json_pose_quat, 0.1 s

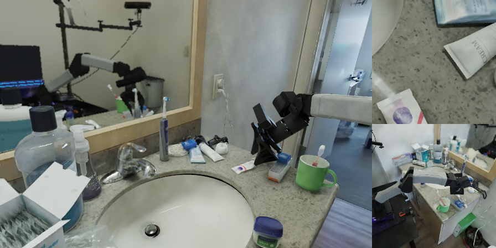R 568 -214 41, 63 35 -70, 68 -68 28, 49. Camera 244 434 396, 68 -65 -34, -68 -73 4
{"arm": {"position": [0.568, -0.214, 0.041], "rotation": [0.020, -0.829, -0.401, -0.389], "gripper": 0.049}}

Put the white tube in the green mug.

{"arm": {"position": [0.568, -0.214, 0.040], "rotation": [0.019, -0.829, -0.401, -0.390]}}
